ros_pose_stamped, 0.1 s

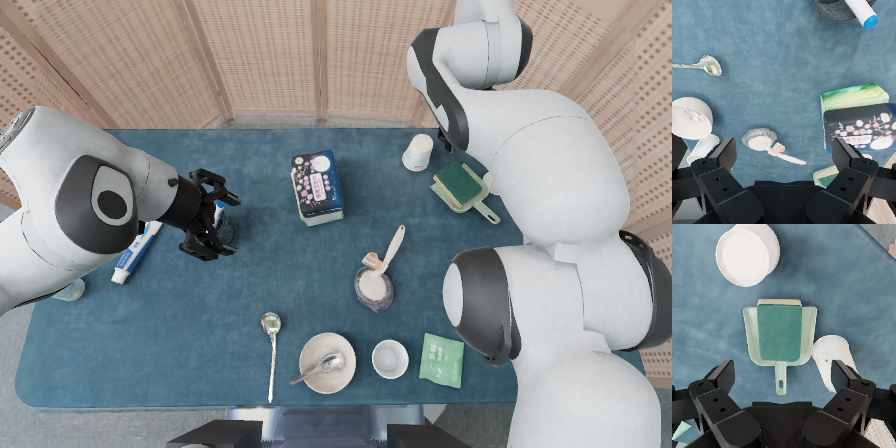R 713 -308 161, -25 -20 -95, 59 -81 2, 85. L 456 166 248, 3 -47 -88, 100 4 1, 85. Camera 230 -18 856, 36 0 -93, 2 -100 1
right_pose: {position: {x: 0.7125, y: -0.3085, z: 0.1605}, orientation: {x: 0.939, y: 0.303, z: -0.151, w: 0.057}}
right_gripper: {position: 0.0850}
left_pose: {position: {x: 0.4564, y: 0.1663, z: 0.2478}, orientation: {x: 0.671, y: 0.701, z: -0.165, w: 0.176}}
left_gripper: {position: 0.0849}

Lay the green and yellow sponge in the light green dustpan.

right_pose: {position: {x: 0.7089, y: -0.3085, z: 0.1545}, orientation: {x: 0.936, y: 0.304, z: -0.167, w: 0.053}}
